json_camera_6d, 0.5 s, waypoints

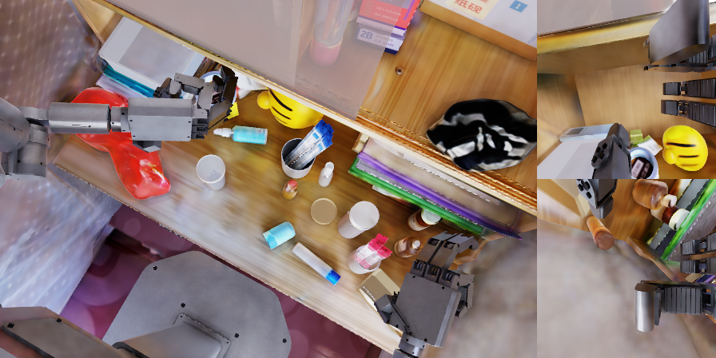R 345 210 915, 60 8 80, -58 73 36, 124, tips -60 -28 152, -103 -169 146, -78 -189 142, -6 -90 64. L -144 -183 862, 0 -82 58, 96 -15 -21, 69, tips -58 73 136, -71 149 128, -49 176 130, -11 105 33. Camera 1093, 0 -26 -97
{"right": {"position": [0.345, 0.210, 0.915], "rotation": [0.556, 0.674, -0.485, -0.577, 0.734, 0.358], "gripper": 0.124, "thumb": [-0.060, -0.028, 0.152], "index": [-0.103, -0.169, 0.146], "middle": [-0.078, -0.189, 0.142], "ring": [-0.006, -0.090, 0.064]}, "left": {"position": [-0.144, -0.183, 0.862], "rotation": [-0.263, -0.554, -0.790, 0.965, -0.155, -0.213], "gripper": 0.069, "thumb": [-0.058, 0.073, 0.136], "index": [-0.071, 0.149, 0.128], "middle": [-0.049, 0.176, 0.130], "ring": [-0.011, 0.105, 0.033]}}

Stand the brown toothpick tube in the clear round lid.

{"right": {"position": [0.355, 0.261, 0.923], "rotation": [0.541, 0.322, -0.777, -0.362, 0.923, 0.131], "gripper": 0.124, "thumb": [-0.060, -0.028, 0.152], "index": [-0.103, -0.170, 0.146], "middle": [-0.079, -0.190, 0.142], "ring": [-0.006, -0.090, 0.064]}, "left": {"position": [-0.144, -0.183, 0.862], "rotation": [-0.263, -0.554, -0.790, 0.965, -0.155, -0.213], "gripper": 0.072, "thumb": [-0.058, 0.073, 0.135], "index": [-0.070, 0.148, 0.128], "middle": [-0.049, 0.176, 0.130], "ring": [-0.011, 0.105, 0.032]}}
